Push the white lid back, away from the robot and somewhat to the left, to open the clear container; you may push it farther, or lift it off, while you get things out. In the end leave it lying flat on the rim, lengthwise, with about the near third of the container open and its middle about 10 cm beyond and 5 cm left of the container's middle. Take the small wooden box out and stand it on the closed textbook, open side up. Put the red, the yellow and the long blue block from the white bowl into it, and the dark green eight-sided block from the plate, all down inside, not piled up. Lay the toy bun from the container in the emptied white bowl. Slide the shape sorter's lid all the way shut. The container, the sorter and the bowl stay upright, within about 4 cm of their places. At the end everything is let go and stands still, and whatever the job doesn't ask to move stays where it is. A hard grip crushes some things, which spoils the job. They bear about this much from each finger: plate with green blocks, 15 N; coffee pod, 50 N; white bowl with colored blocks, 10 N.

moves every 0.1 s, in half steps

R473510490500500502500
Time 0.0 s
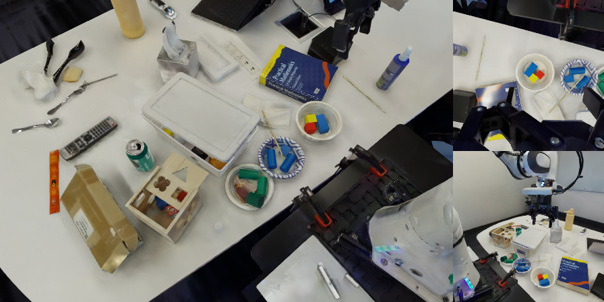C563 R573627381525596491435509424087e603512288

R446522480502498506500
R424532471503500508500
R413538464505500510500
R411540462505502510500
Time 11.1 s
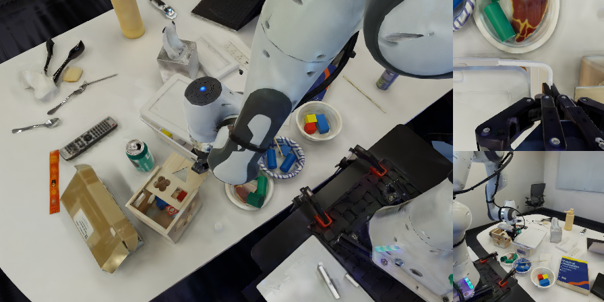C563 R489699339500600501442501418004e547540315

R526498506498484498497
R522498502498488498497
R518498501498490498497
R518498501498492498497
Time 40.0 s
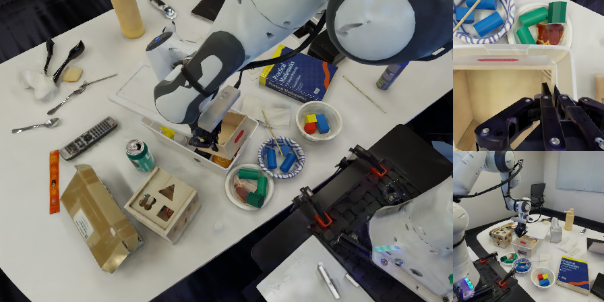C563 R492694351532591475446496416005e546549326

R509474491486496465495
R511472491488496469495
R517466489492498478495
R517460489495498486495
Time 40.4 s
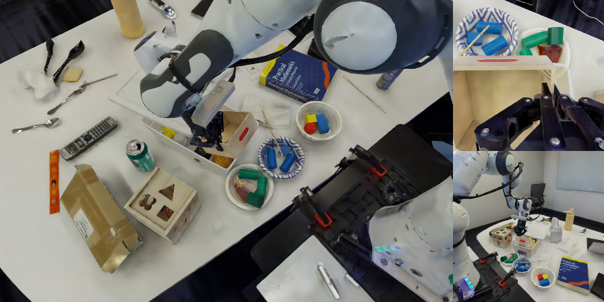C563 R496690349546584469447498415005e543553326

R519448487500500496495
R523434484504500504495
R527418480511500515495
R528408476518500525495
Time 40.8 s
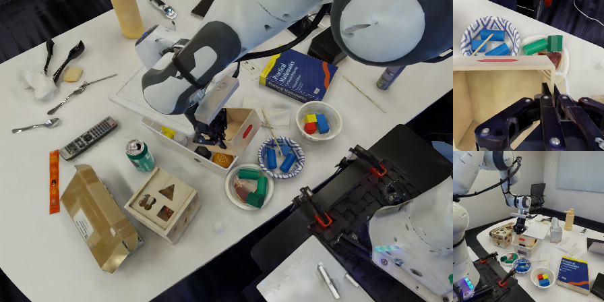C563 R499685348546584470447499415005e546548325

R531402484523500537495
R535400490525500542495
R549424517523500539495
R561448540520500535495
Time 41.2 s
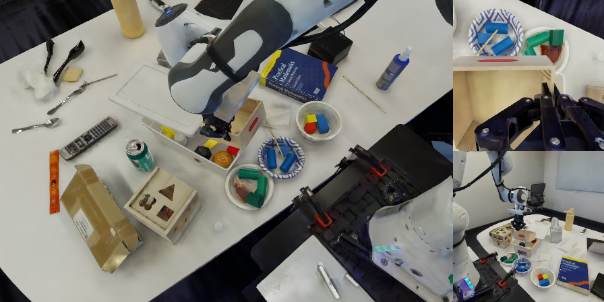C563 R502673349528594483447500416005e559530316

R568472559516498531495
R552486551512496523495
R548494555509494519495
R544496559509492519495
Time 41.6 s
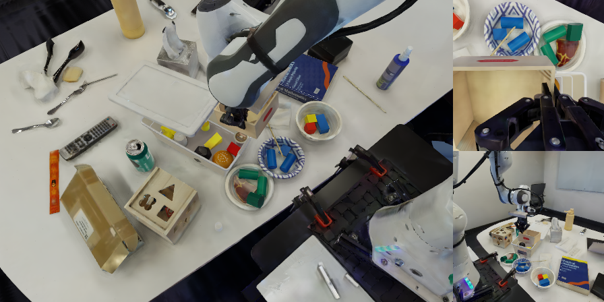C563 R511672356518598488445500416005e568525314

R545496569512492521495
R536492556509492517495
R540494557507492514495
R542496559505492512495
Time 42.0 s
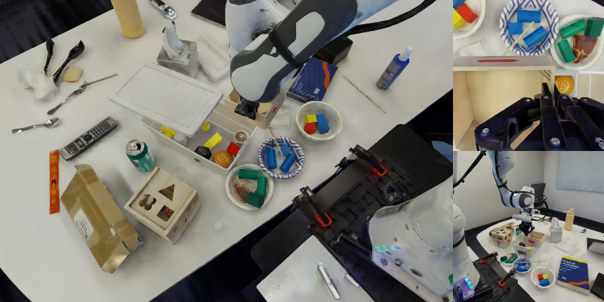C563 R519673366510599493446500416005e572524315

R549502569505492512495
R536500556505492510495
R538502557505492510495
R538506561505492510495
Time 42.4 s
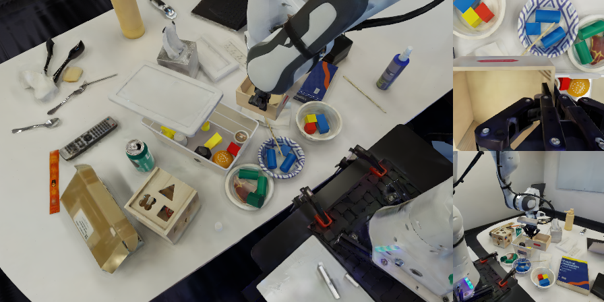C563 R526675373508600495447500415005e574524317

R545510569505490510495
R534510558503492508495
R536516562503492508495
R537520566501494508495
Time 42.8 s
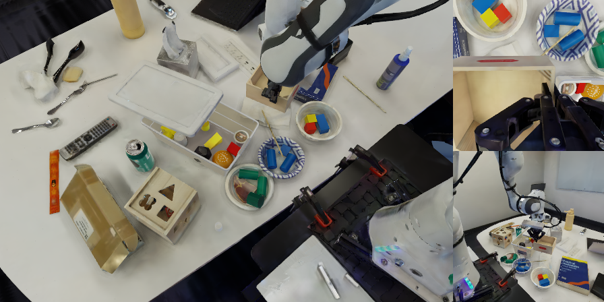C563 R535676381505600497449500414005e577524321

R541524573503494508495
R531518564501494508495
R529522570502494506495
R529524576502494506495
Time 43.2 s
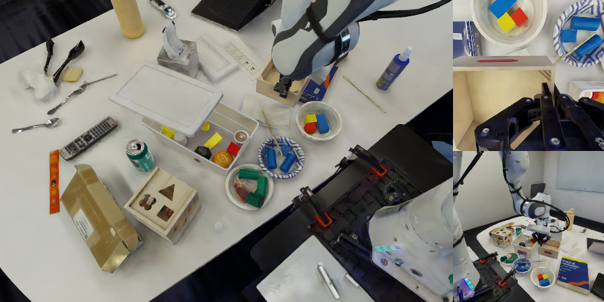C563 R542679387504600498449500414005e578526324

R534528586503494508495
R525524572500494506495
R529530576500494506495
R530534578500494506495
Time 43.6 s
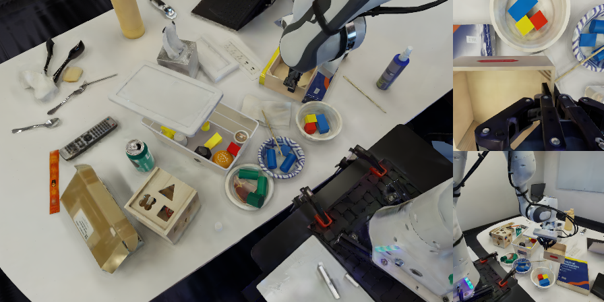C563 R551683396503600498450500414005e580529330

R534538586500494506495
R523532573500496504495
R525534576502496504495
R528536578502496504495
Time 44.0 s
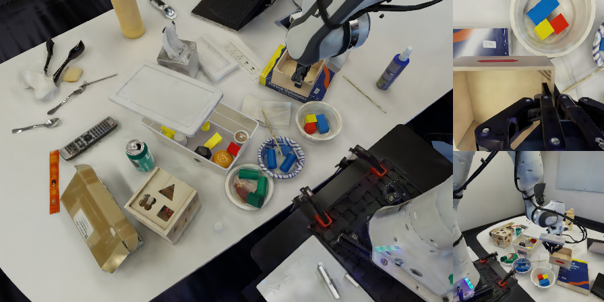C563 R557687404502600498450500414005e582533336

R534538584502494504495
R529534574500496504495
R525532570500496504495
R519528565500496504495
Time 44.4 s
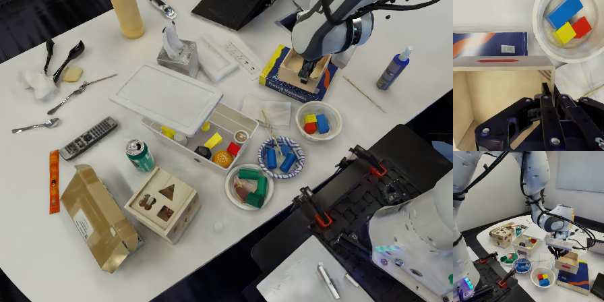C563 R563691410502600499450500414005e583537341

R514524559500494504495
R510522553500494504495
R507518548500496504495
R505516542500496504495
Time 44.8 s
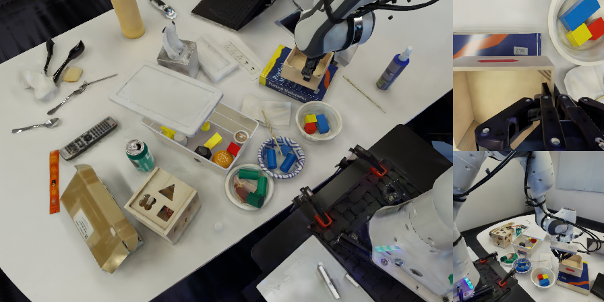C563 R567694416502600499450500413005e585541345

R503514538500496504495
R501512536500496504495
R501512536500496504495
R503512536500496504495
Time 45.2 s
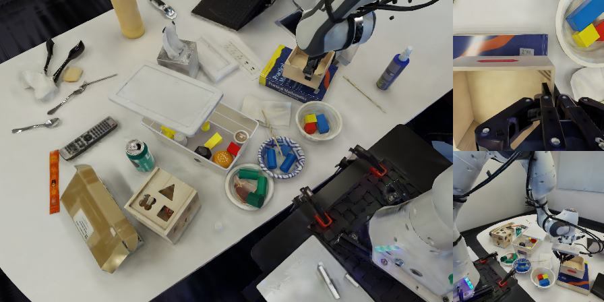C563 R569695418502600499450501414005e585542346

R500510532498496504495
R496508528498496504495
R492504525498494504495
R490504523498494504495
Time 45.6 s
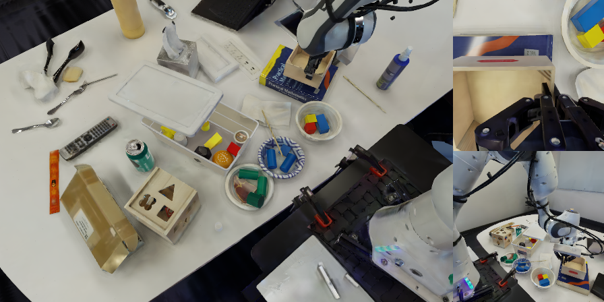C563 R570696419502600500450501414005e586543347

R489502521498496504495
R489502519498496504495
R491502515
R493502511
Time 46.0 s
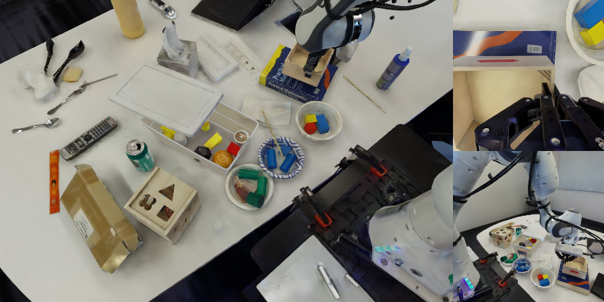C563 R569696421501600499451500413005e586544348

R494502504
hold
hold
hold
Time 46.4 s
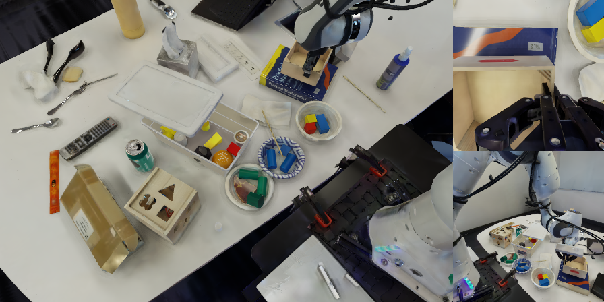C563 R569697422500600499452499412005e586545349

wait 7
R502502502
R502506506502502502495
R502518506
R500526506
R498532506
R497528508
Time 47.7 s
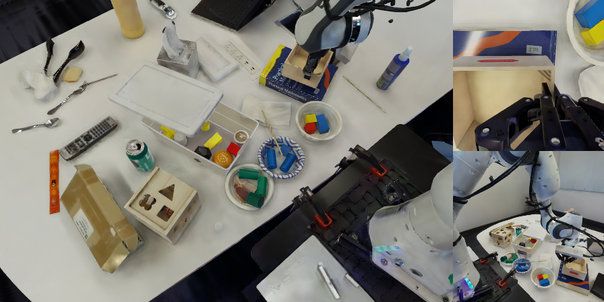C563 R569699421500600498451498413005e586546349

R495526512
R495526514
R497526516
R497528516
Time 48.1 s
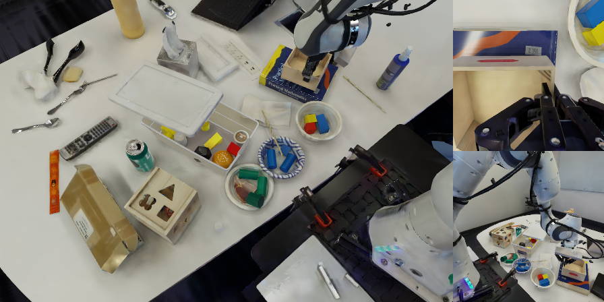C563 R569702421500600498451498413005e586548351

R497526516
R497520514
R497516514
R497510514
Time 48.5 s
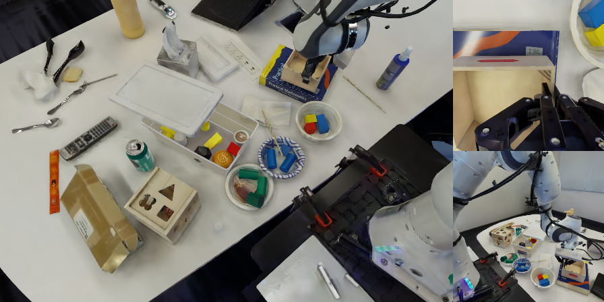C563 R569704421500600498451498413005e586549352

R497508514
R497508514
R497508514
R497508510
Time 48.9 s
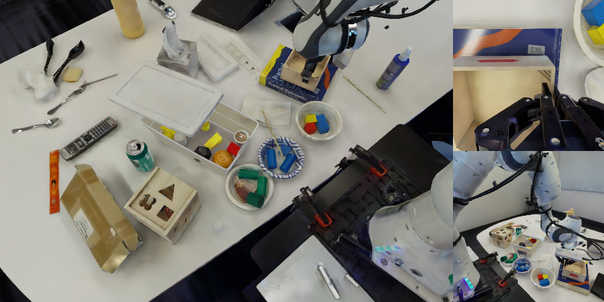C563 R569704422500600499451499413005e585550352

R499506508
R498504504
hold
hold
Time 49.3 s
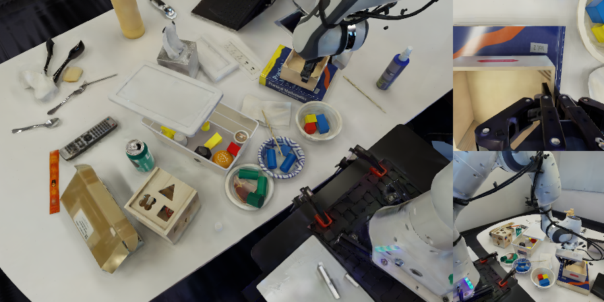C563 R569705423500600500451500413005e585550352

hold
hold
R500500498500500500540
R500498498500500500540
R500456498500500500540
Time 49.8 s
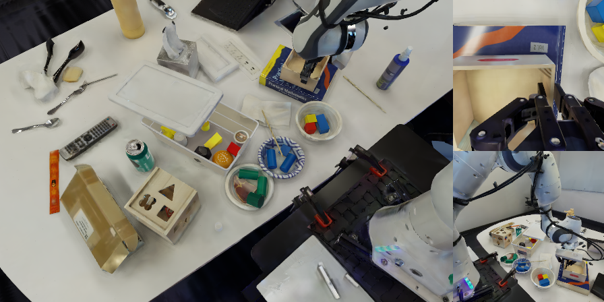C563 R569704423499600500451500413021e586550352

R502414498500500500540
R507404479500486500540
R515408455496472498533
R523436428494462496524
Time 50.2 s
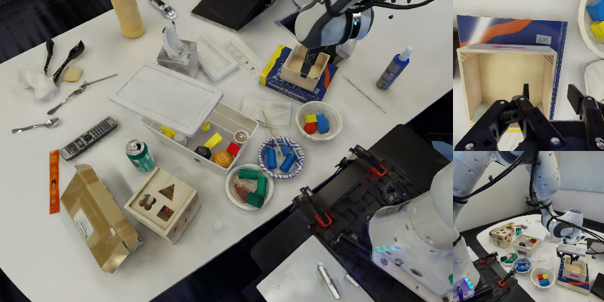C563 R568695425498600502458501409058e587544348

R530460414494456496515
R534480407496452496506
R534488407498450496500
R535500403500450496500
